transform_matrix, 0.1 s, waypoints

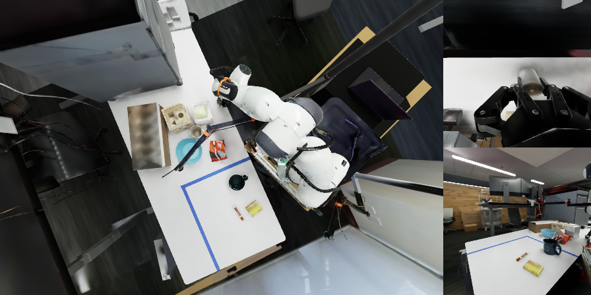R 636 -8 30, 14 40 -91, -93 36 1, 43. Camera 377 223 1081, 3 -2 -100, -70 -71 0
matrix: -0.332 -0.933 0.140 0.636 -0.843 0.360 0.399 -0.008 -0.422 0.015 -0.906 0.030; gripper: 0.043

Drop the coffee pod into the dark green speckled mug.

matrix: -0.341 -0.930 0.135 0.633 -0.842 0.366 0.397 -0.014 -0.419 0.021 -0.908 0.087; gripper: 0.002
